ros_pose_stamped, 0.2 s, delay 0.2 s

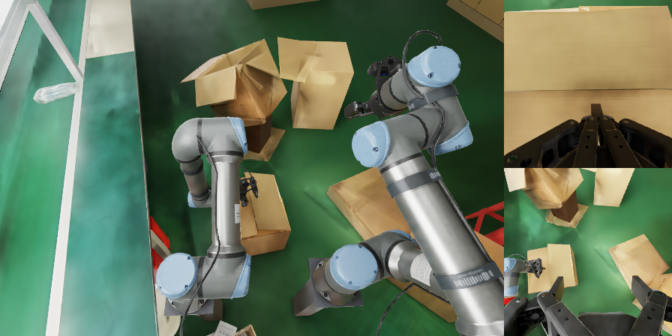R 375 -312 1162, 47 -1 -88, 0 -100 1, 88. L 476 48 446, 4 -25 -97, -99 -16 0, 1. Camera -176 49 1725, 56 -3 -83, -5 -100 0
right_pose: {position: {x: 0.3752, y: -0.3118, z: 1.1616}, orientation: {x: 0.970, y: 0.002, z: 0.243, w: 0.005}}
right_gripper: {position: 0.0876}
left_pose: {position: {x: 0.4756, y: 0.0480, z: 0.4459}, orientation: {x: 0.756, y: -0.642, z: 0.095, w: 0.084}}
left_gripper: {position: 0.0006}

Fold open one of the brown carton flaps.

left_pose: {position: {x: 0.4813, y: 0.0579, z: 0.4388}, orientation: {x: 0.749, y: -0.637, z: 0.136, w: 0.116}}
left_gripper: {position: 0.0002}
